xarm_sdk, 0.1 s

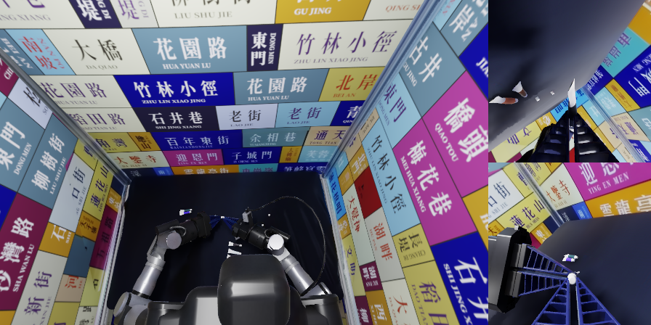R 415 83 119, 56 82 -12, 66 -53 -53, 10. L 423 114 107, 49 -68 -55, 81 13 58, 7. Camera 45 -12 1314, 49 -1 -87, -3 -100 -1
right.set_servo_cartesian([415.4, 82.7, 119.3, -103.0, -57.3, -23.3])
right.set_gripper_position(80)
left.set_servo_cartesian([422.8, 113.7, 107.4, 133.4, 37.5, 66.1])
left.set_gripper_position(58)

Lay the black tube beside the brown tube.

right.set_servo_cartesian([414.5, 80.8, 120.5, -103.1, -57.3, -23.1])
right.set_gripper_position(31)
left.set_servo_cartesian([421.7, 111.8, 108.1, 133.4, 37.7, 65.9])
left.set_gripper_position(25)
